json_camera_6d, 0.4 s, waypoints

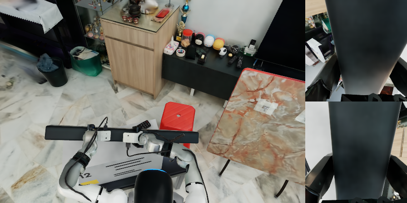R -97 179 1023, -46 4 89, 4 -100 6, 66. L -308 163 970, -28 7 96, -6 99 -9, 66. Camera 1383, 1 -64 -77
{"right": {"position": [-0.097, 0.179, 1.023], "rotation": [-0.888, -0.061, -0.455, 0.036, -0.997, 0.064], "gripper": 0.066}, "left": {"position": [-0.308, 0.163, 0.970], "rotation": [0.958, 0.079, 0.277, -0.057, 0.995, -0.087], "gripper": 0.066}}

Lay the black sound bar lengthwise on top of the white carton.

{"right": {"position": [-0.135, 0.197, 1.009], "rotation": [-0.908, 0.053, -0.415, -0.100, -0.991, 0.091], "gripper": 0.025}, "left": {"position": [-0.348, 0.213, 0.964], "rotation": [0.964, -0.084, 0.253, 0.112, 0.989, -0.097], "gripper": 0.026}}
